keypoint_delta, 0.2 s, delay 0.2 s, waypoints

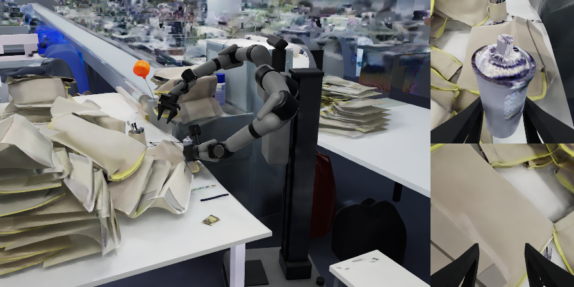R -250 603 1986, -36 80 -48, -93 -24 29, 45. L -111 648 1671, -46 33 82, 88 3 48, 38. Camera 812, 0 34 94, 100 0 0

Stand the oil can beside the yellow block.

R486507507500508511500505507 L510505476486500493502501498
